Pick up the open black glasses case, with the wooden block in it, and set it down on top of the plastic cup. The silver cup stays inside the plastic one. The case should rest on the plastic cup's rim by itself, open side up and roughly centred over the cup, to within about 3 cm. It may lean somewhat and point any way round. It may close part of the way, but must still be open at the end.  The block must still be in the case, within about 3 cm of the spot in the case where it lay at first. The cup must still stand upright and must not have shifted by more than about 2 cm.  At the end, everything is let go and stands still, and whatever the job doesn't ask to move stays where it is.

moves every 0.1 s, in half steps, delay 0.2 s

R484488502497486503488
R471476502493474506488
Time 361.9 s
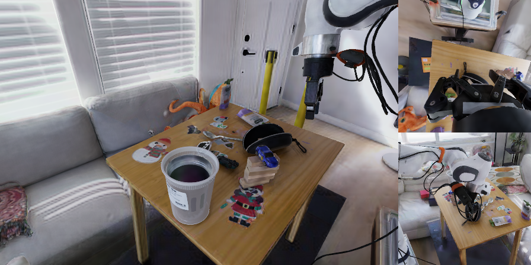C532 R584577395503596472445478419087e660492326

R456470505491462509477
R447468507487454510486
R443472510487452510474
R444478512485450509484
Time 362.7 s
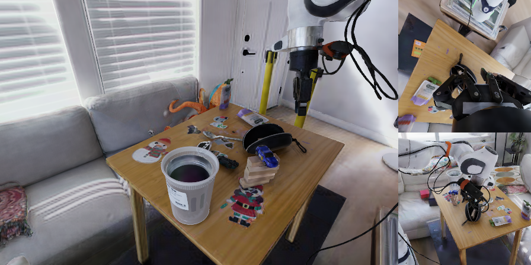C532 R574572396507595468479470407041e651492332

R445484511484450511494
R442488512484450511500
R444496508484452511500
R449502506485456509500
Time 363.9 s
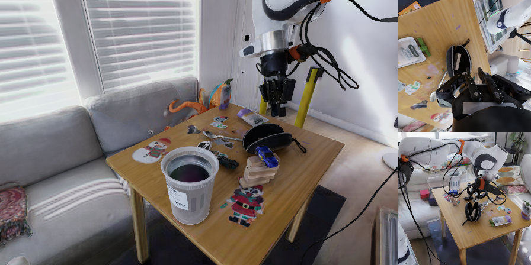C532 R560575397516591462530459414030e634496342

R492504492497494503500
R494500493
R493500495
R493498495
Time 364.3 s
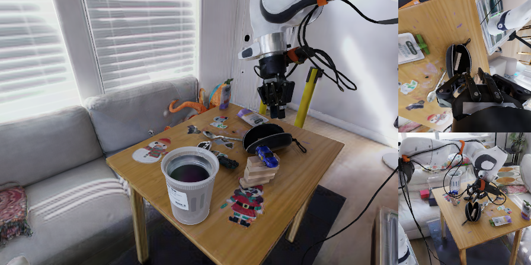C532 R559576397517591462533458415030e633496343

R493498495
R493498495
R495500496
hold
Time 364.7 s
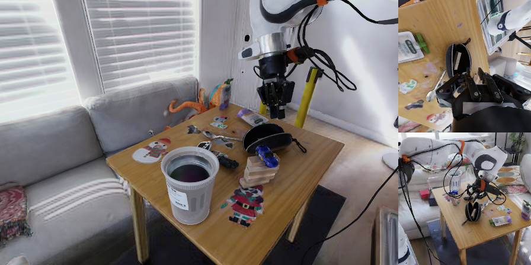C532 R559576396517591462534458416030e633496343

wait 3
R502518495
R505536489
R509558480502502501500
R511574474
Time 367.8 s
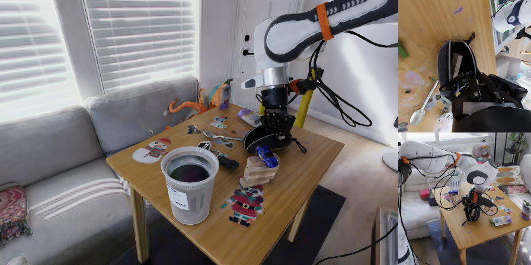C532 R561596389515591462535459416012e637495340

R503504497
R503504497
R503504497
R503504497
R503504497
R503504497
R503504497
R503504497
R502484495
R499464493
R491434485499502497490
R479406482501506498490
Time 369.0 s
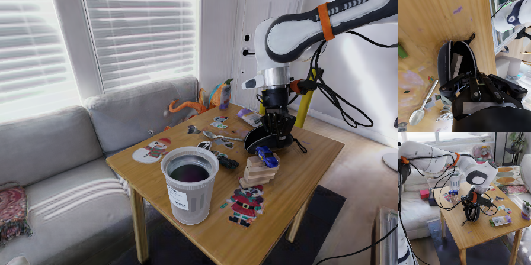C532 R562596388515591462535459416012e637494339

R462372477501514498490
R449350473500522500490
R436342463500530500490
R428340459500534500490
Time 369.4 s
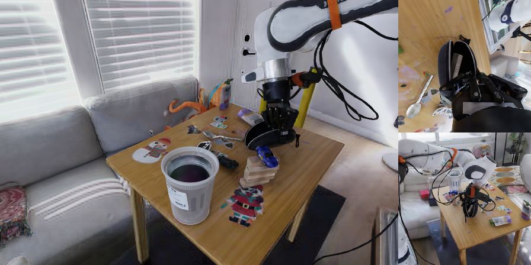C532 R560587383515591461532458415012e639494337

R421350452500538500490
R414358447498540499490
R416384448499538497490
R420406449499534497490
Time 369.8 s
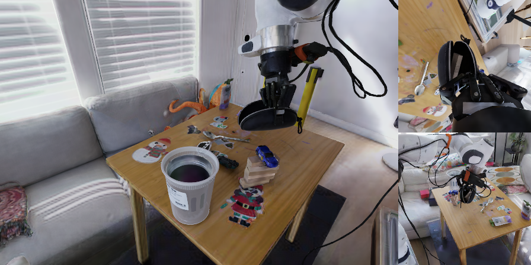C532 R550567375507591459518459411012e642493335

R423422453499532497490
R443444470497524497490
R439452471498522499490
R431458469498524499490
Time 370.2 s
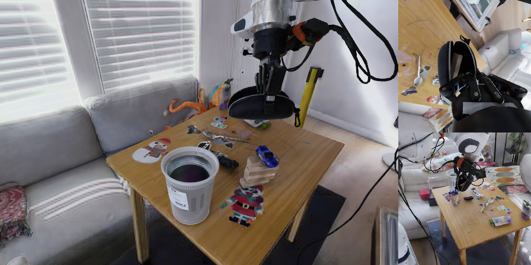C532 R540555365501591458503458409011e642493334

R417458461498528499490
R430466471500522500490
R424472469500520500490
R419476466500522500490
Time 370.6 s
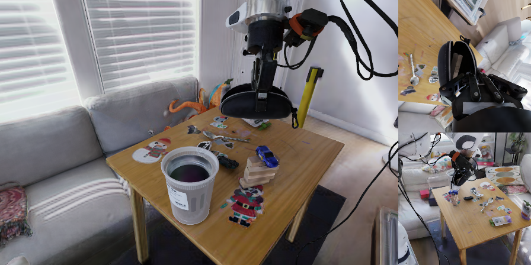C532 R533551358497590457493457410011e641493333

R413478464499524502490
R406480456499524502490
R403482453499522502490
R414482462497520501490
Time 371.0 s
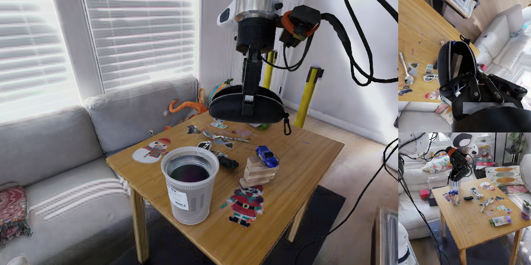C532 R524550351493591458484458411011e639493332

R412484461498518499490
R410484460498516499490
R424484473499512502490
R423486470499508502490
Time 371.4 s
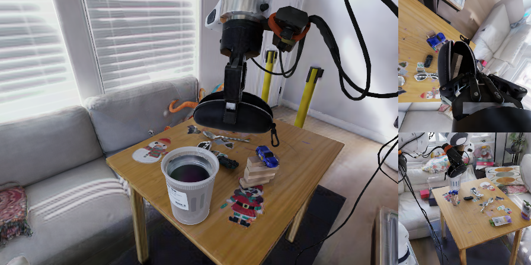C532 R515550342489591459476458413011e635494332

R423486470499506502490
R422488470
R420490469
R424498473
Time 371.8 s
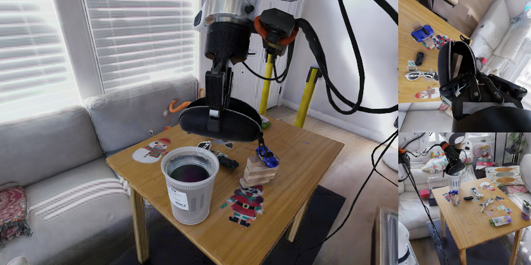C532 R507551336488591460473458413011e631495331

R429504477
R438512486
R448516494
R456514500
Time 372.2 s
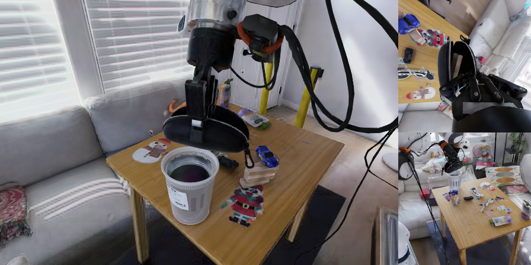C532 R500553329488590459473457414011e626496332

R464510506
R470508509
R473506508
R475504507
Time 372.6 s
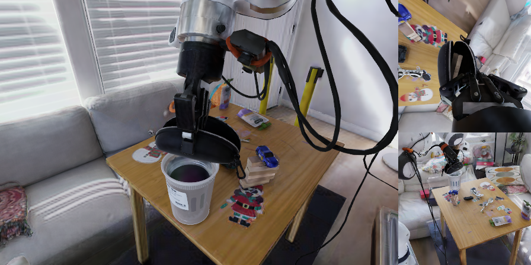C532 R497557328488590459473457414011e623498332

R479506508
R481510509
R483506510
R483502508
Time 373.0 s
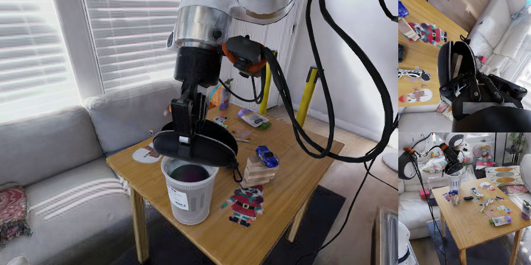C532 R496559327488590459472457414011e622498332

R483496508
R483494508
R483492508
R486494507
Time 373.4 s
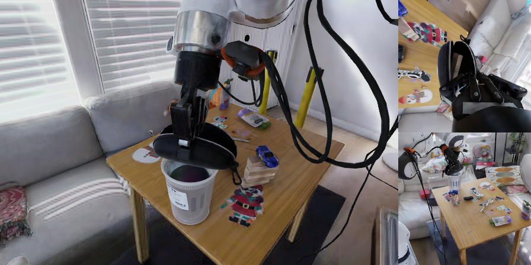C532 R495560327488591459472458414011e622498332

R486494507
R489494506
R491496505
R496498505
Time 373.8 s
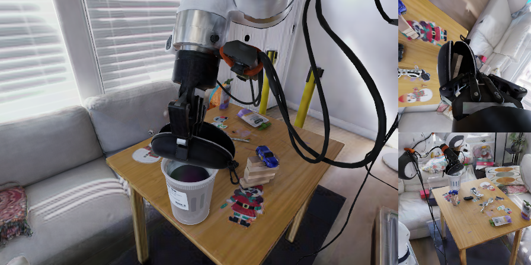C532 R494560328487590460472457414011e621498332

R501498503
R504498502
R506498501
R507498499
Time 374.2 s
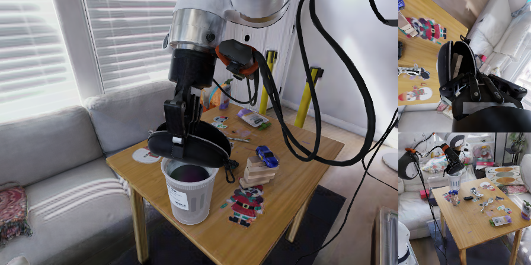C532 R493560328486590460472457414011e620499332

R507500499
R507500499
R504500500
hold
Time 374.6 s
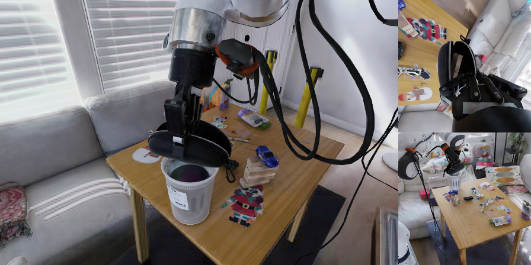C532 R493559328487590459472457414011e620499332

hold
hold
R503498499500500500514
R503498499500500500511
R503498499500500500511
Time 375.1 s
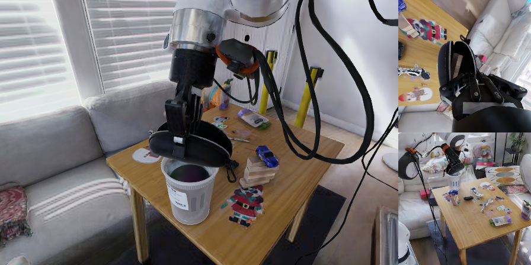C532 R493560329487590459472457414011e620499332

hold
hold
hold
hold
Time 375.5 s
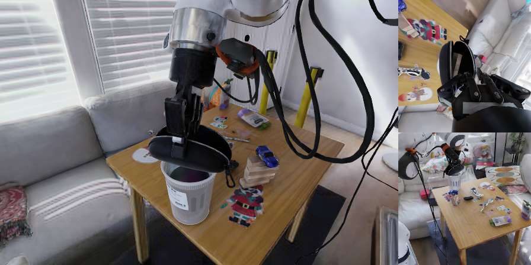C532 R493559329487590459472457414023e620499332

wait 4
R502488505
R506474511
R506450520
R508432527
R507410534500500500513
R505398537500500500513
R501394533500502500535
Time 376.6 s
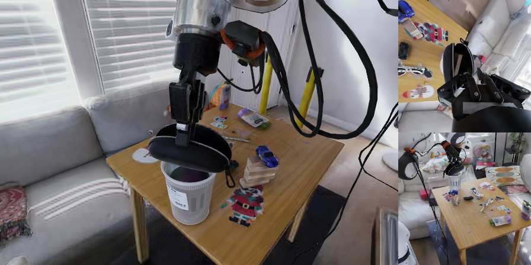C532 R495553331487590459473457414024e621498333

R495394531500502500526
R488430521500502500525
R481466513499502497517
R476496509499502497508
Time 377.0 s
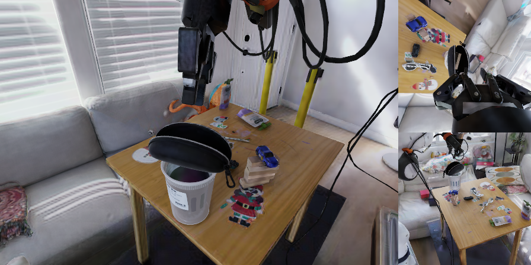C532 R499536335486590459473457414048e621499334

R473512506
R476512505
R481508504
R484504502
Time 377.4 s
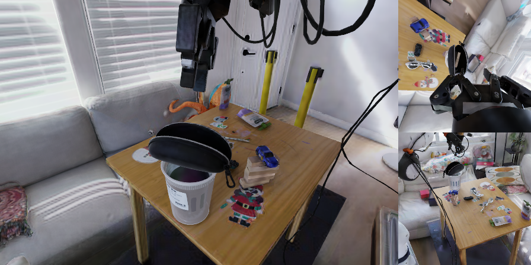C532 R498533336487590459473457414061e619499335

R490500502
R496498500
hold
hold
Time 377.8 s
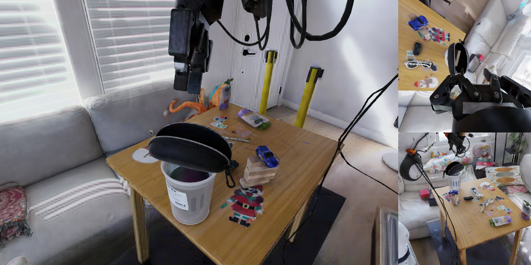C532 R496534337487590459472457414061e617501336

hold
hold
hold
hold
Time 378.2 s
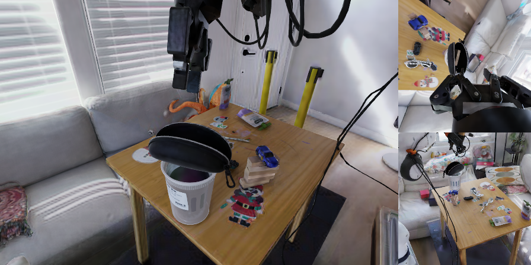C532 R496534337487590459472457414061e616501336

hold
hold
hold
hold
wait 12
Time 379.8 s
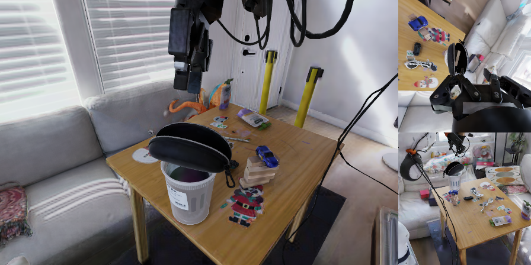C532 R496534337487590459472457414061e617501336

hold
hold
hold
hold
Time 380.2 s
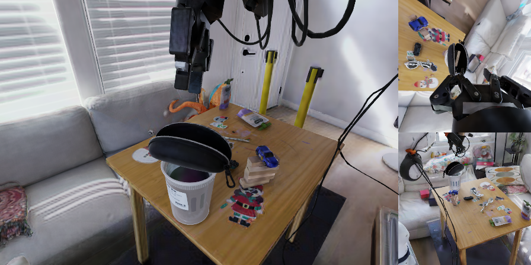C532 R496534337487590459472457414061e617501336

hold
hold
hold
hold
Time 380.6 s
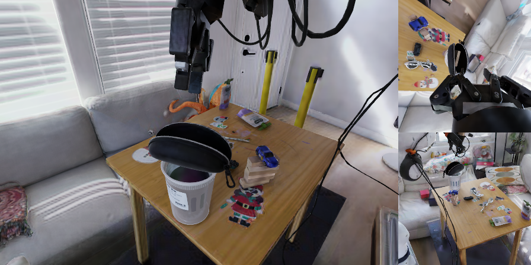C532 R496534337487590459472457414061e617501336

hold
hold
hold
hold
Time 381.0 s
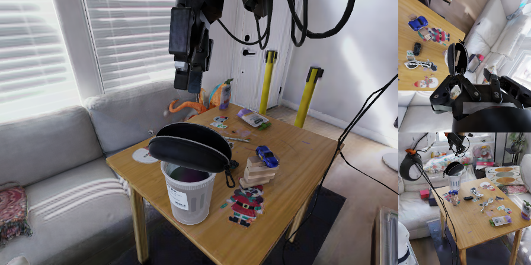C532 R496534337487590459472457414061e617501336

done
